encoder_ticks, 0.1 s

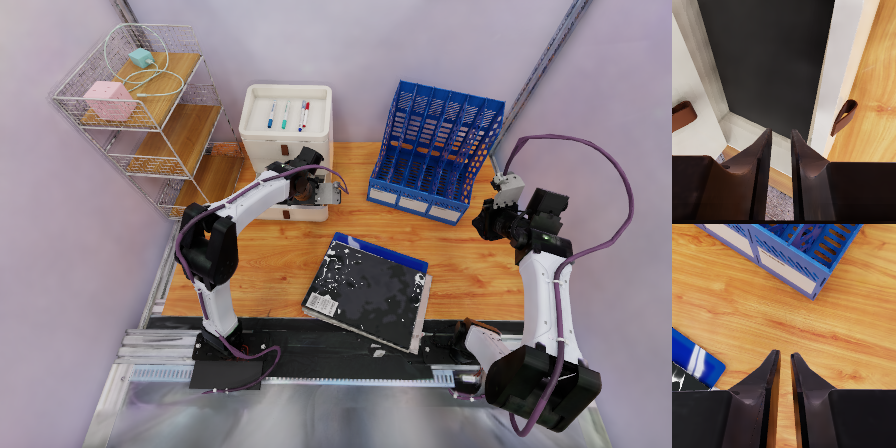R joints -21 59 51 -33 -29 -23, 294 -348 195, 79 21 -58, 25 -97 0, 9. L joints -27 110 88 -43 -11 67, 430 155 118, 47 -3 -88, -88 3 -47, 11. Camera -114 11 860, 51 2 -86, 2 -100 -1
1808,2721,2626,1674,1716,1790,9,1735,3299,3054,1564,1918,2812,11

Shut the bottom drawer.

1808,2721,2626,1674,1716,1790,8,1719,3127,2795,1793,1881,2850,10
